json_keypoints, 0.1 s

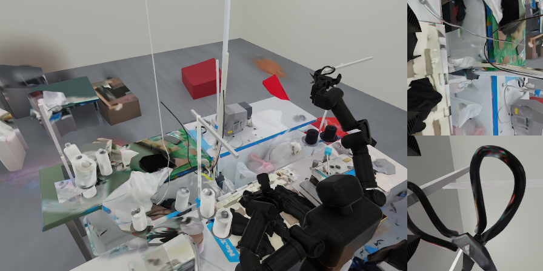R 562 -470 756, 35 -92 18, 93 36 0, 94. L 368 226 291, 80 -13 -59, -15 -99 2, 94. Camera -289 914 1371, 69 -40 -61, -51 -86 0
{"right": {"points": [520.1, -359.7, 734.3, 508.9, -490.5, 755.7, 615.7, -449.5, 756.1]}, "left": {"points": [271.6, 241.3, 361.5, 359.3, 169.2, 292.2, 376.1, 282.4, 290.4]}}

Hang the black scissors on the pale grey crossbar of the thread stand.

{"right": {"points": [520.0, -360.6, 732.8, 509.7, -491.3, 754.2, 615.9, -449.9, 754.4]}}
